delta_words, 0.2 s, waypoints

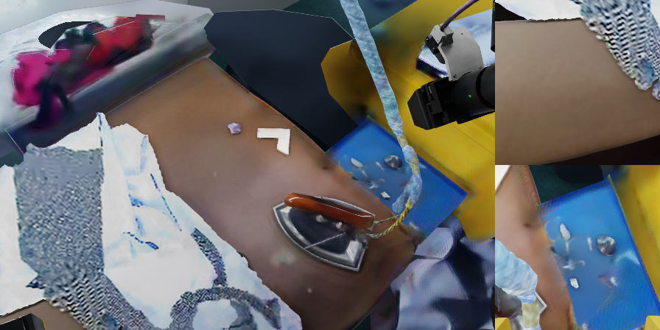R 292 509 470, -16 83 54, 94 -5 34, 55. L -282 499 101, -16 88 44, 93 -1 36, 93. Camera 805, 0 82 57, 100 0 0

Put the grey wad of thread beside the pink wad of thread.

R right 40 down 20 away 10 tipnear 1 ccw 5 tipleft 3 open 1 L right 0
